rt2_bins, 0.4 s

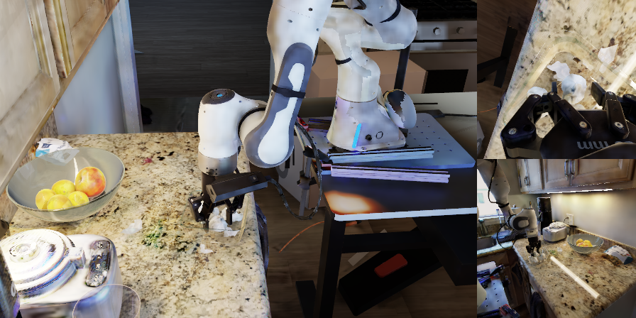R 412 275 33, 1 -1 -100, 93 37 0, 59. Camera 468 1233 796, -10 -85 -51, -99 11 0

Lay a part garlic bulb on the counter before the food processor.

0 128 128 127 128 127 127 82
